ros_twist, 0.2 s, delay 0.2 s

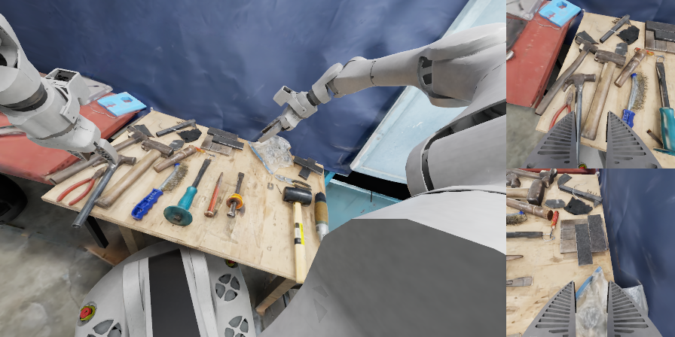R 463 -434 104, 36 34 -87, 77 -64 6, 56. L 362 110 155, 39 -15 -91, -37 -93 0, 55. Base. Head -27 47. Camera -114 -3 577, 58 -44 -68, -40 -89 23

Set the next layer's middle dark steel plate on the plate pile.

right_twist: {linear: {x: 0.019, y: 0.044, z: -0.005}, angular: {x: -0.02, y: 0.00, z: 0.06}}
right_gripper: {position: 0.058}
left_twist: {linear: {x: 0.000, y: 0.000, z: 0.000}, angular: {x: 0.00, y: 0.00, z: 0.00}}
left_gripper: {position: 0.055}
cmd_vel: {linear: {x: 0.000, y: 0.000}, angular: {z: 0.00}}
head: {pan: 0.00, tilt: 0.00}
